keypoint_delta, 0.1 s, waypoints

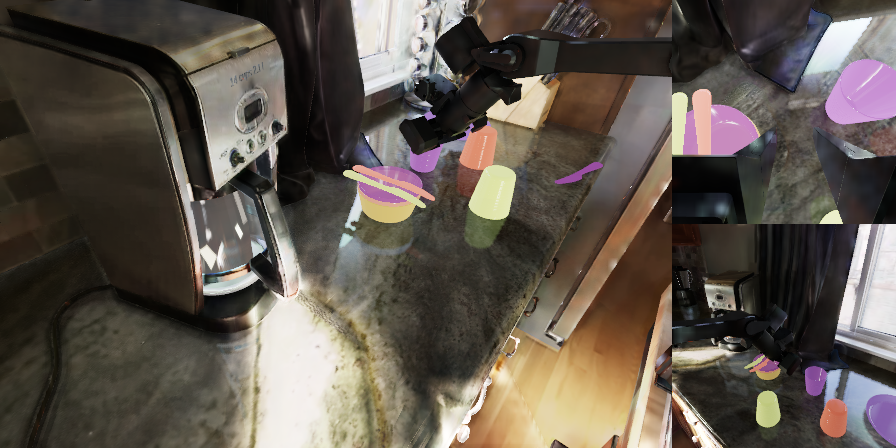R 176 316 668, -36 81 47, 79 -1 62, 34. Camera 420, 1 61 79, 100 -2 0

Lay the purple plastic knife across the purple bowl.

R536500532528503528534504501
